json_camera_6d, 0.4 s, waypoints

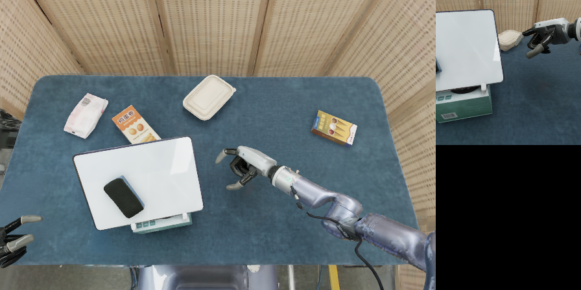R 21 83 711, -91 42 3, -37 -82 44, 72, tips -29 84 128, -41 146 140, -45 75 99, -54 73 77, -71 74 70. L -438 202 598, 85 -47 24, -39 -26 88, 72, tips -1 84 130, 12 145 150, 22 79 88, 35 79 70, 53 83 64. Camera 854, 1 -37 -93
{"right": {"position": [0.021, 0.083, 0.711], "rotation": [-0.205, -0.386, -0.900, -0.369, -0.821, 0.436], "gripper": 0.072, "thumb": [-0.029, 0.084, 0.128], "index": [-0.041, 0.146, 0.140], "middle": [-0.045, 0.075, 0.099], "ring": [-0.054, 0.073, 0.077], "little": [-0.071, 0.074, 0.070]}, "left": {"position": [-0.438, 0.202, 0.598], "rotation": [0.354, 0.844, 0.403, -0.388, -0.259, 0.884], "gripper": 0.072, "thumb": [-0.001, 0.084, 0.130], "index": [0.012, 0.145, 0.150], "middle": [0.022, 0.079, 0.088], "ring": [0.035, 0.079, 0.070], "little": [0.053, 0.083, 0.064]}}

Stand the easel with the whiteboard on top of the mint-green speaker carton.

{"done": true}
